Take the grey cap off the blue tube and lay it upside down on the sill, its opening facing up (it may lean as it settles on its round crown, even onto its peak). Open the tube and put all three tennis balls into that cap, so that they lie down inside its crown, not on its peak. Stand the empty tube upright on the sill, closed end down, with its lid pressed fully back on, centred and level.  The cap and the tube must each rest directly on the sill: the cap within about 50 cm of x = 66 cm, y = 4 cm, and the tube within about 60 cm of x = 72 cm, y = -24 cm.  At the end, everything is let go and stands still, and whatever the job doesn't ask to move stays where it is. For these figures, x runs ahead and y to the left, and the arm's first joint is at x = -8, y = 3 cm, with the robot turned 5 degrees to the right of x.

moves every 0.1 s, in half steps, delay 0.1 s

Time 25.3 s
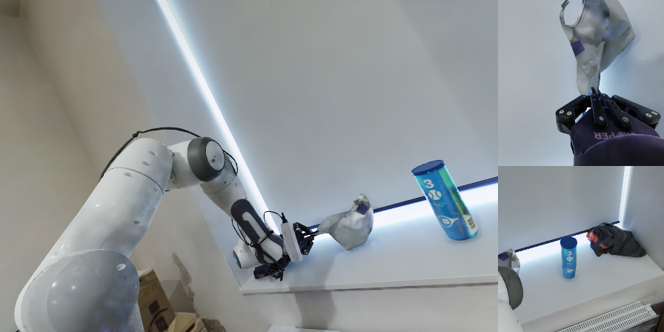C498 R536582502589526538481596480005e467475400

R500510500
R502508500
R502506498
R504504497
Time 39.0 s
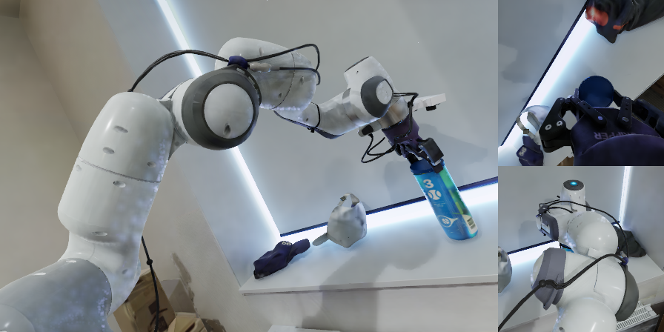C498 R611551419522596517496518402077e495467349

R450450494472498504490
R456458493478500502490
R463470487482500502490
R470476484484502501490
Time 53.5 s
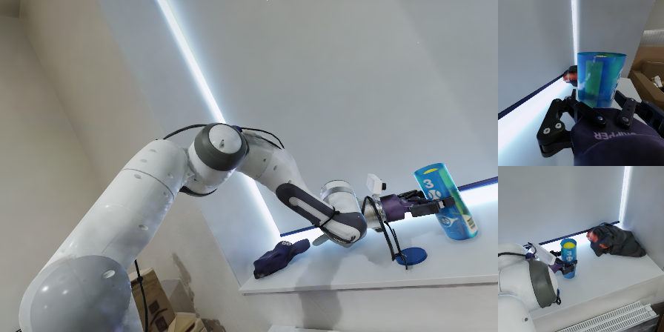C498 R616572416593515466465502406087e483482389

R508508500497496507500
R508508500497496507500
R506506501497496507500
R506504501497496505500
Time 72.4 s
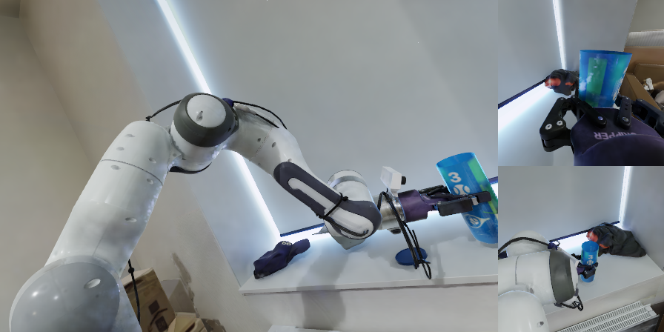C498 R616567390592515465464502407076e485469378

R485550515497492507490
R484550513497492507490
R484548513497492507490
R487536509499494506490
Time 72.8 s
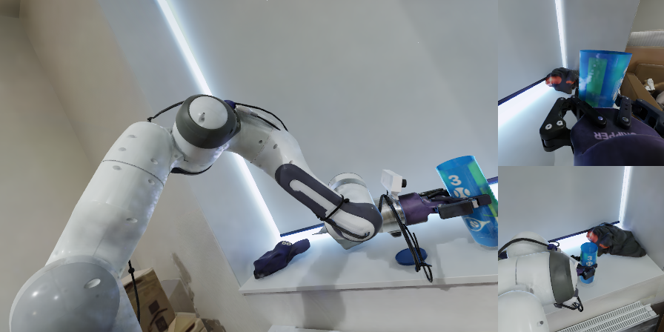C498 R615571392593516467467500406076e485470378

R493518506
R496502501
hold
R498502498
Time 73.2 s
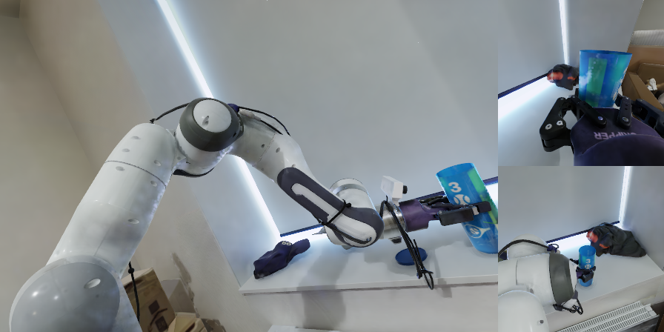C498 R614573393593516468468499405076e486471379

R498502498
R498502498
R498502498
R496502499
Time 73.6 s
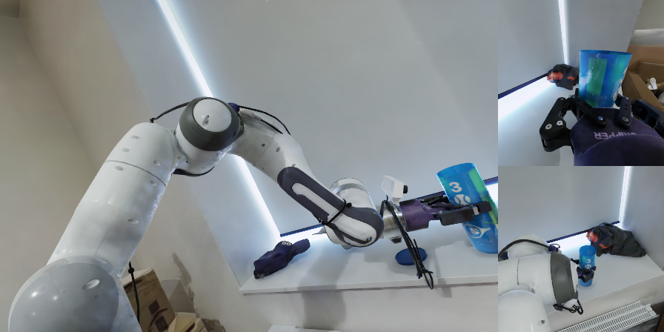C498 R614573392593517468468499405076e486471378

R496502499
R496502501
R494502501
R494502501
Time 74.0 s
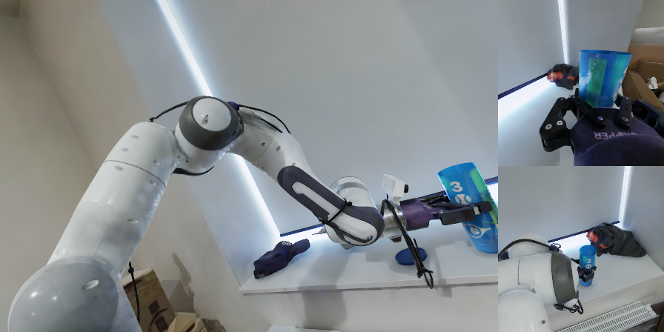C498 R614573392593518468468500405076e486471378

R494502501500500500514
R496502499500500500512
R496502499500500500512
R499496496500502498507
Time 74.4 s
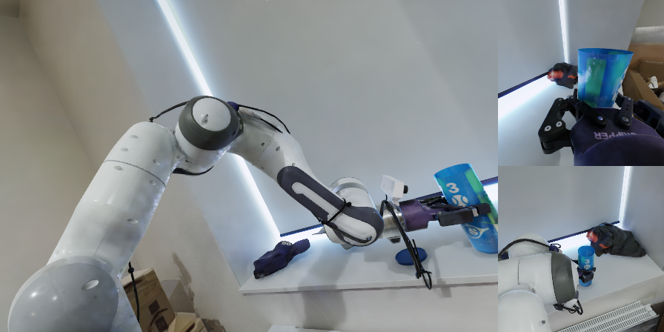C498 R613575393593519469468499405088e486471378

R505488497
R509486496
R509486496
R507488496
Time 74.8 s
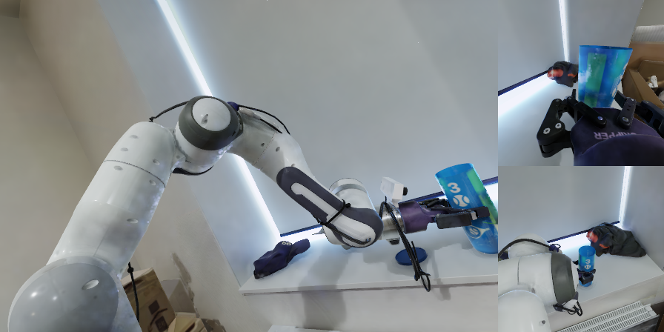C498 R613575393593519469468499405087e486471378

R507490496
R505494497
R504498499
R492500502
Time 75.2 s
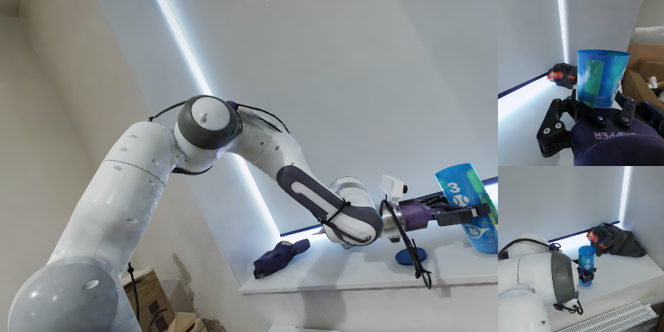C498 R614573392593518468468500405087e486470378

R483500506
R467498509
R451496512
R426494519502500508500
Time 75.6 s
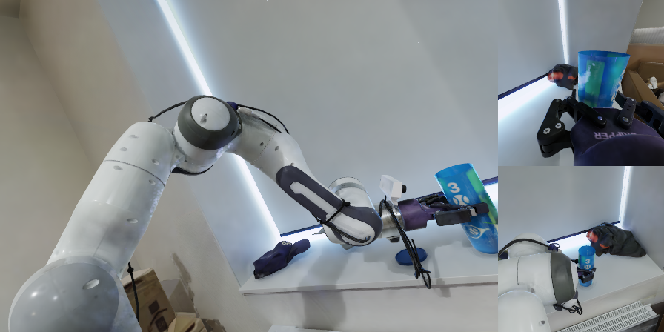C498 R612573393593517469468500405087e485469378

R405490526503500516500
R391484528507502523500
R410484520504502520500
R411494526506500531500
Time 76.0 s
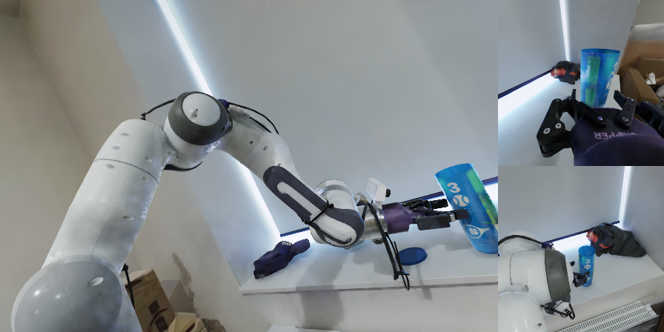C498 R602572398592523469468502405087e481464378

R413510534509500543500
R430512527508500539500
R435516534509498543500
R436524538512498549500
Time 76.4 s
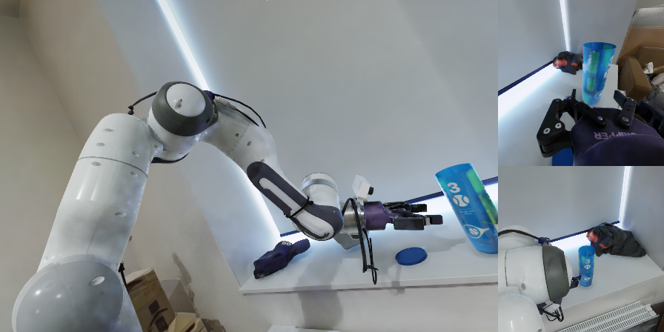C498 R593573403587538470467502406087e477458376

R435534542514498556500
R438534545516496558500
R445534548518494558500
R451534551518494558500
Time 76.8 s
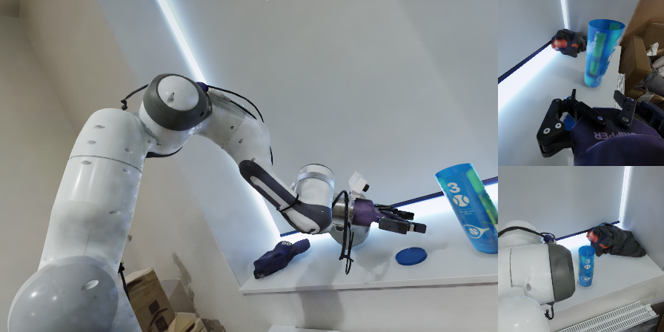C498 R584578409574562473465501406087e477455372

R457534552518494558500
R464534554519492555500
R479524545514492540500
R486526542515492536500
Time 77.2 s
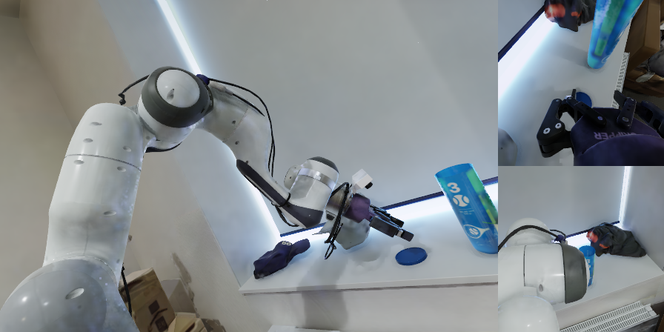C498 R577582415555581478464499407087e479454368

R488530541515492536500
R488536543515492536500
R497530537511492526500
R501528533511492524500
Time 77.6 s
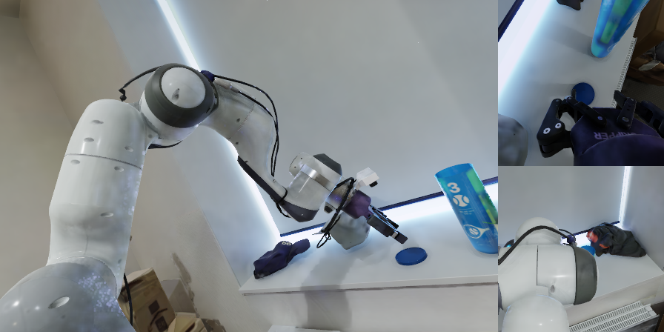C498 R575584418542589483465499406087e481455365

R500526531511494524500
R498524529511494526500
R499522527510494527500
R500520522507494523500
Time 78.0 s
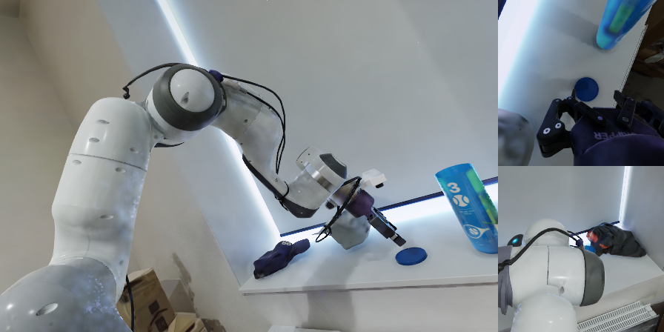C498 R573587421532594488465500406087e485458362

R500520522510494531500
R499520523514496540500
R502516520513496534500
R508512517511494522500
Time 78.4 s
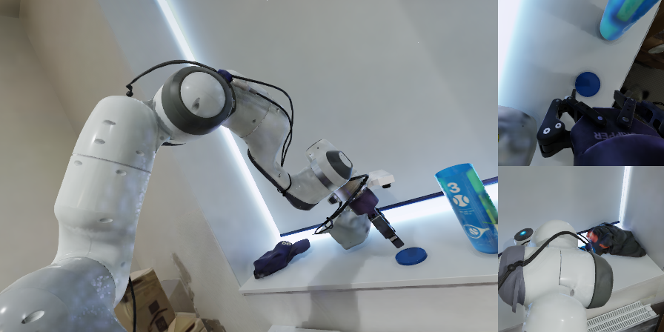C498 R572588422518598492465499406087e488460359

R509512516507494513500
R503512516504494507500
R501510516503494505500
R501506514501496506500
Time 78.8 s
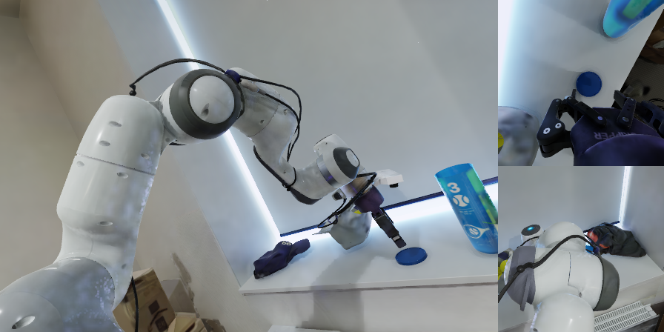C498 R573589423515599494466500406087e490463358

R502504510501496504500
R503502505
R505502503
hold
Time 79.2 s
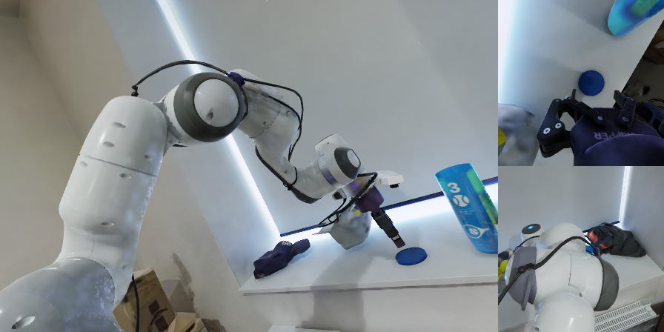C498 R573589425513599495467500405087e491464358

hold
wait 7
R499520496
R503536493
R503542493
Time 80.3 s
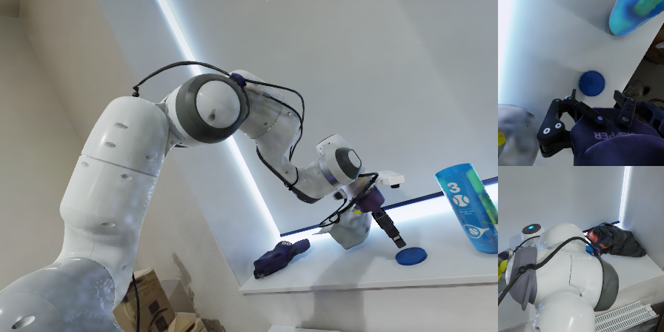C498 R573590425513599495468499405087e492465358

R507548494
R514544497
R518538500
R521530504503500493500
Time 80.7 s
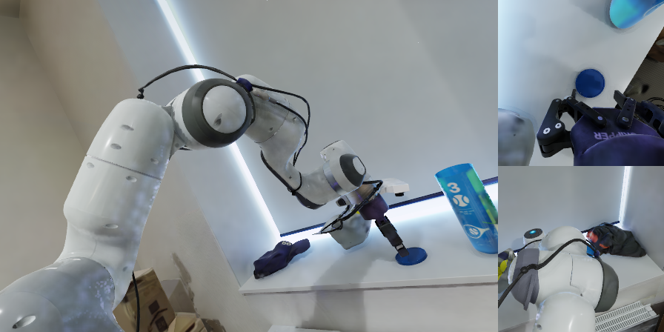C498 R571596423510599494467498406087e493467358

R521526504503500493500
R521524504502498491500
R521524504502498491500
R521522504502498491500
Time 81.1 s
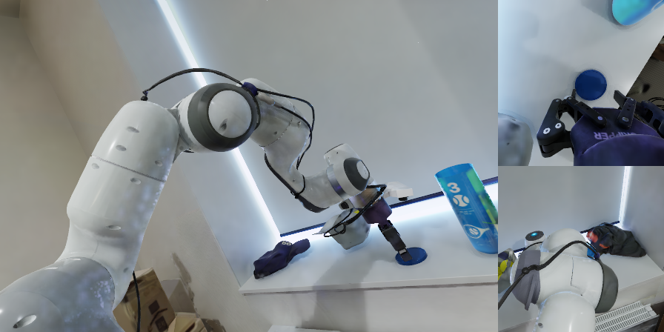C498 R572599423509599494467498406087e494469359

R521522504502498491500
R521522504502498491500
R521518504502498491500
R519514504500498492500
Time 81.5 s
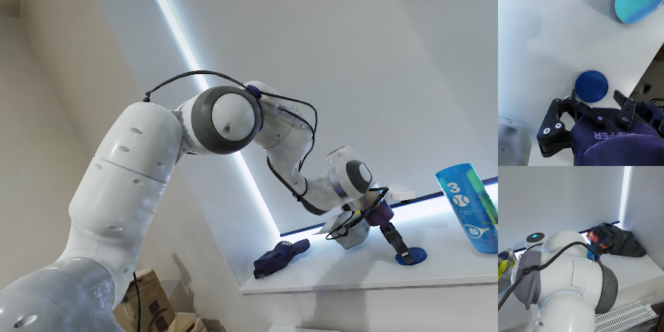C498 R572601423509599495467498406087e495471359

R519510502500498492500
R517508503500498492500
R517508503500498492500
R516508501500498492500
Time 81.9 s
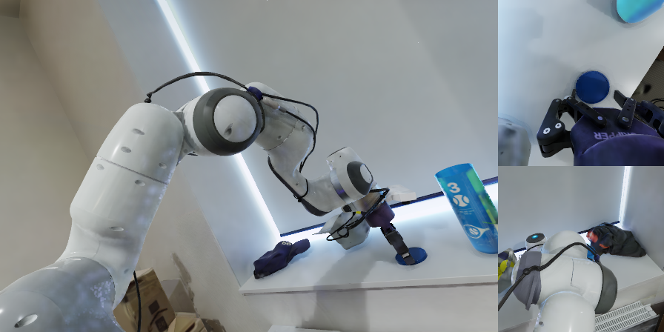C498 R573601423510599495467498406087e495471359

R515508501501500494500
R509506502
R505504503
hold
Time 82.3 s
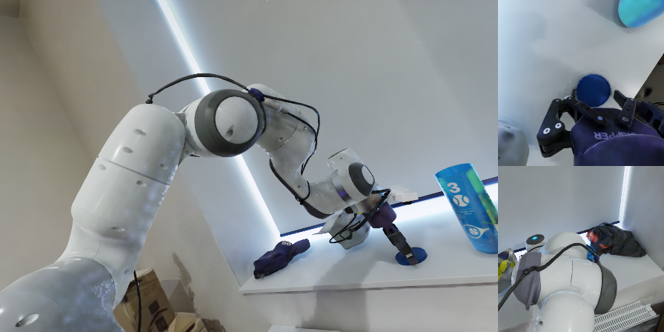C498 R575603423513599495468499405087e495472359

hold
hold
hold
hold
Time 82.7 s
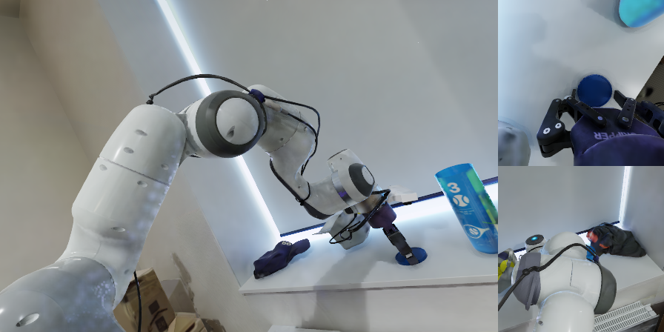C498 R575603424513599495467500406087e495472360

hold
R500498498500500500460
R500498498500500500460
R500498498500500500460
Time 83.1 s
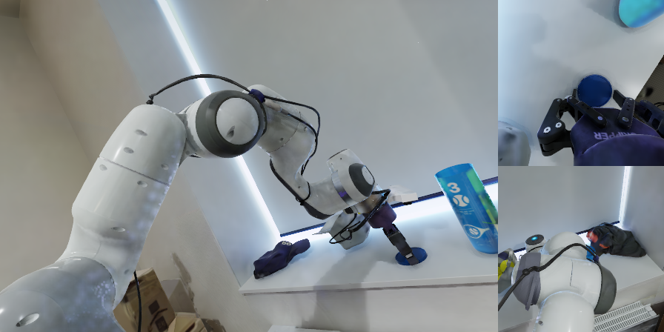C498 R575603424513599495467500406077e495472360

R498500498500500500460
R498500498500500500460
R498500498500500500460
hold
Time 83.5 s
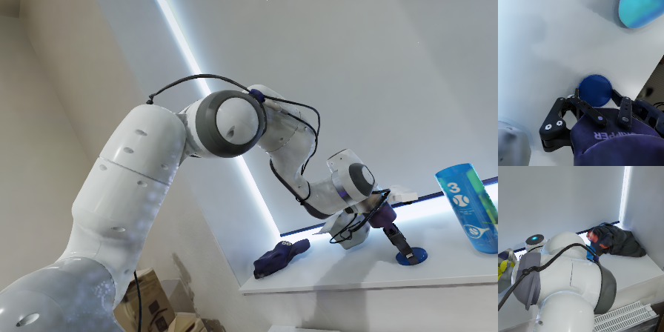C498 R575602424513599495467500406077e495471359

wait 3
R497456496
R499414496
R504372489
R501344477
R499336464497498507490
R497340454498496509490
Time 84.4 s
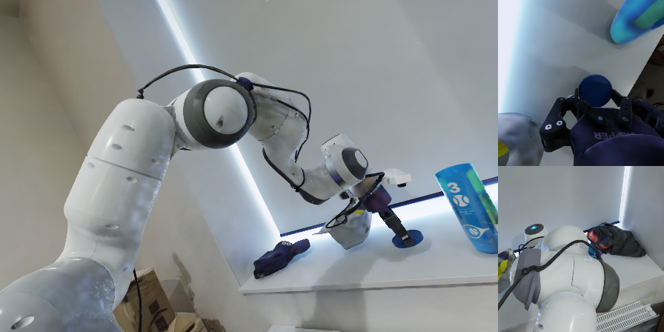C498 R580585424517599496466502406077e492465356

R499350447498496509490
R505358444498496509490
R510366439498496511490
R516370440500494510490
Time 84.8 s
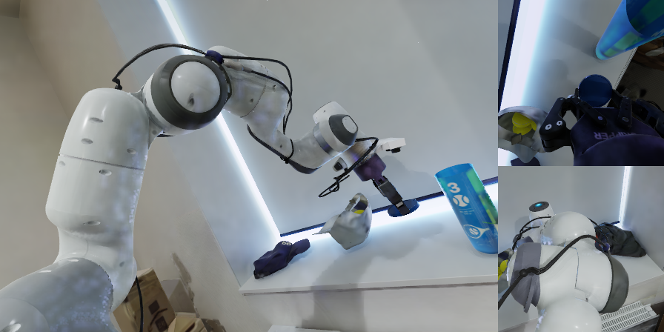C498 R584564416517598495465501406077e486456352

R530376435500494510490e474466481
R539384433500494510490e482480483
R539420439502494510490
R531452453502494510490
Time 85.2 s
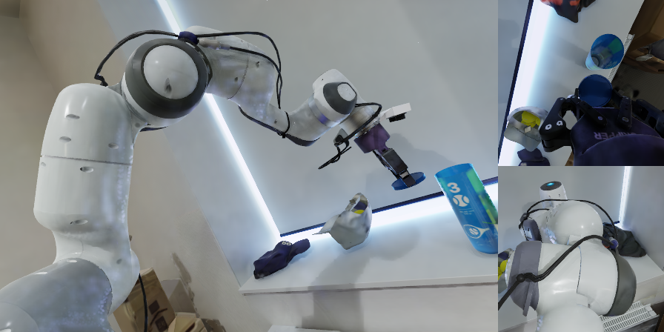C498 R592547406517598494465500406077e483451349

R522480467502494510490
R512494477502494512490
R510500488504494511490
R509500492504494511490
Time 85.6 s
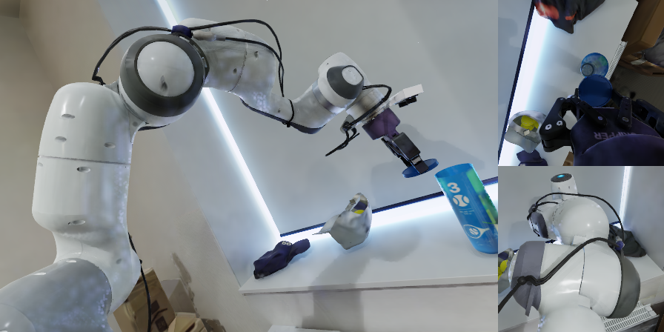C498 R596545400517598493465499406077e483452347

R509500494504494511490
R507498494504494511490
R507498494506494511490
R507498494506494509490
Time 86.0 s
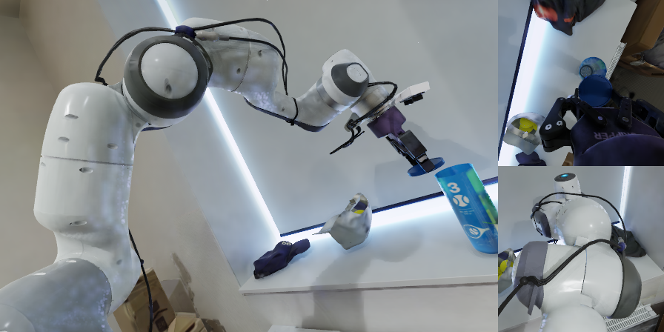C498 R598545398517598493465499406077e484453347

R504498497506494509490
R498498500504494509490
R495498505504494509490
R495498507504494509490
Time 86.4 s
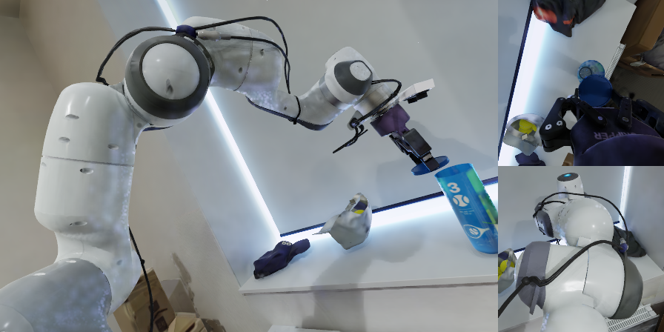C498 R599545397517598493465499406077e485453346

R495498507504494509490
R495498507504494509490
R495498507504496509490
R497498507504498507490
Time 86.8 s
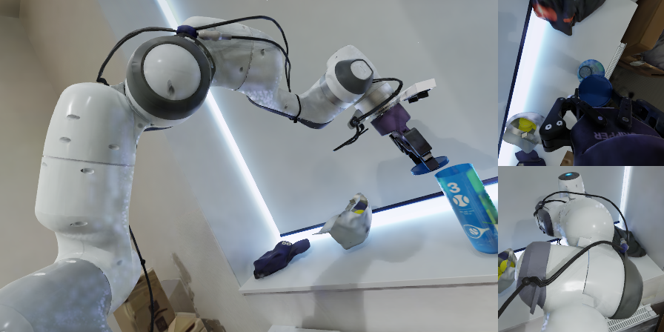C498 R598545397514599494467499406077e485454346

R497500507
R499500506
R499502504
hold
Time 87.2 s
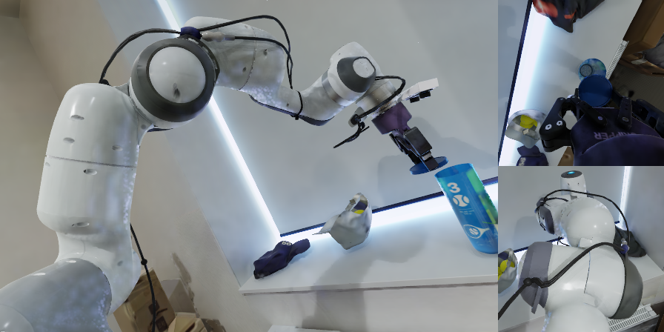C498 R598545398512599495467499405077e486455347

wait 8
R515500493
R528502488
R538504486
R534508487
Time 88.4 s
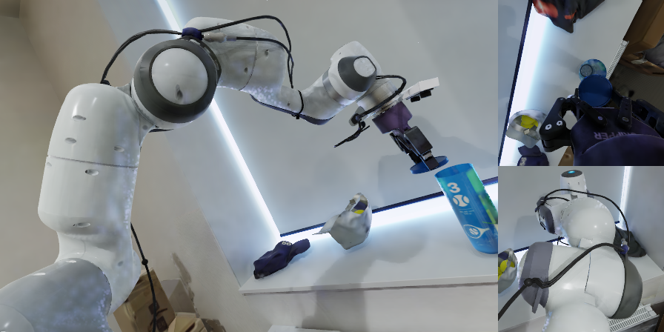C498 R600544397512599495467500406077e487456347

R534514489
R531516492
R529516494
R529514494
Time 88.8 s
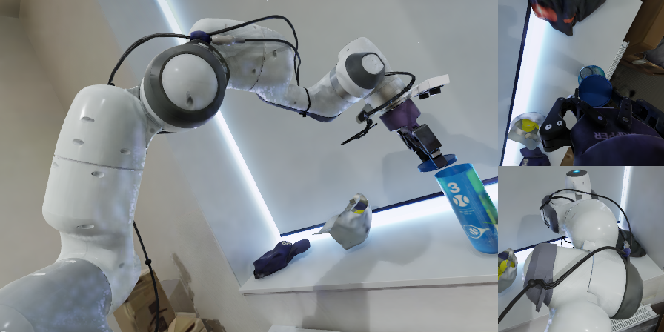C498 R603545396512599496466500406077e489458346

R529514494
R529514492495496497490
R527512492495496497490
R521510494495496497490
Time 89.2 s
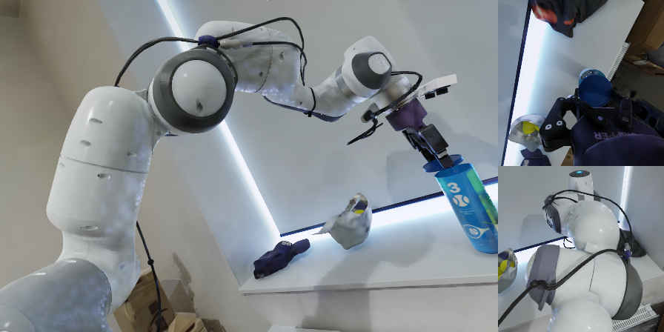C498 R606547395511599497466501406077e491461347

R517508494495496497490
R513504495495496497490
R513504495495496497490
R511504494495496497490
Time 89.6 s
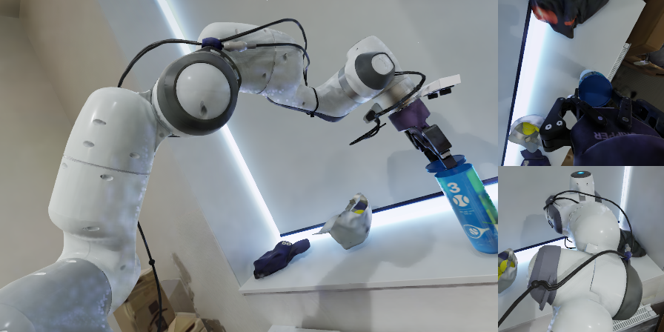C498 R606547395512599497466501406077e492462347

R511504494495498497490
R509504496495498497490
R507504496
R506502499
